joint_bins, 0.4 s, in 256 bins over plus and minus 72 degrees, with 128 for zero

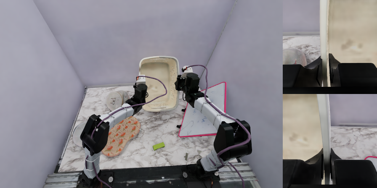R joints 7 94 74 5 1 3, 512 -249 248, 96 8 -27, 7 -100 -6, 10. L joints -41 117 91 14 -38 -9, 517 11 216, 99 -3 -17, -2 -100 2, 12. Camera -66 15 822, 65 -1 -76, -5 -100 -3

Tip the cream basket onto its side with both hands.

128 129 127 130 128 127 0 128 129 128 134 129 129 0
